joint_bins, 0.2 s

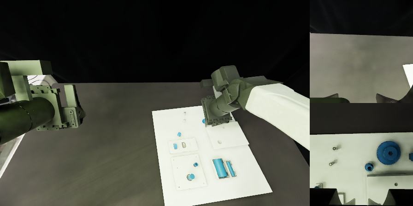R joints 6 103 78 -50 2 3, 348 -216 86, 27 -1 -96, 4 -100 2, 24. L joints -1 72 71 -42 0 0, 333 245 234, 74 -1 -67, -1 -100 0, 72. Camera 142 13 564, 56 -3 -83, -5 -100 0

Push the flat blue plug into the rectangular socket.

106 143 148 123 120 105 100 128 128 128 128 128 128 249
